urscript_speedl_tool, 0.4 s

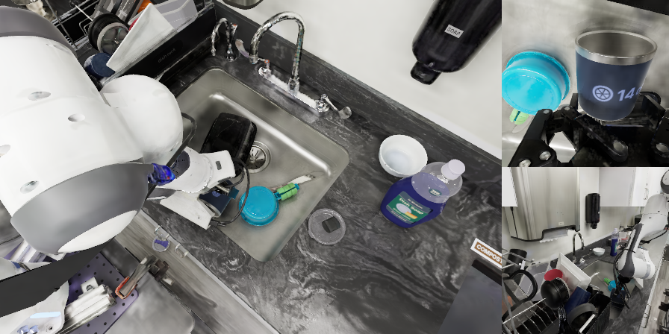R -99 848 367, 16 95 28, -87 0 49, 88. Camera 773, 0 89 45, 100 1 0

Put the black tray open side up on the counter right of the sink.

speedl(in_tool([-0.049, -0.015, -0.055, 0.04, 0.33, 1.20]), a=5)
rq_move(0)
